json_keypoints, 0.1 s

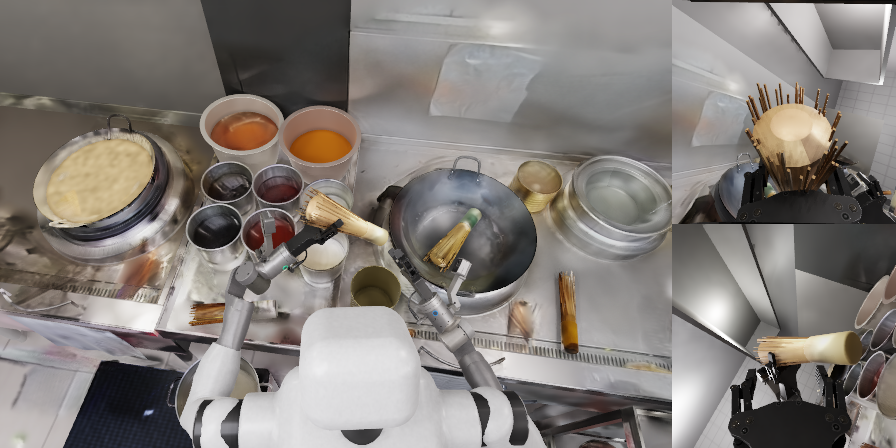R 401 -128 385, 69 58 43, 51 2 -86, 71. L 479 27 439, 47 -80 38, -87 -34 35, 57. Camera -93 42 1293, 54 -2 -84, -3 -100 1
{"right": {"points": [318.3, -197.5, 333.6, 378.3, -128.8, 424.0, 424.7, -126.7, 345.6]}, "left": {"points": [423.1, 122.3, 393.4, 445.4, 13.5, 452.8, 512.4, 39.7, 426.1]}}

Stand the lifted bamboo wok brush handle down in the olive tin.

{"right": {"points": [324.0, -221.2, 339.5, 375.0, -138.1, 423.4, 428.4, -146.8, 348.8]}, "left": {"points": [418.9, 122.4, 398.1, 453.5, 14.0, 440.4, 485.6, 25.6, 428.2]}}
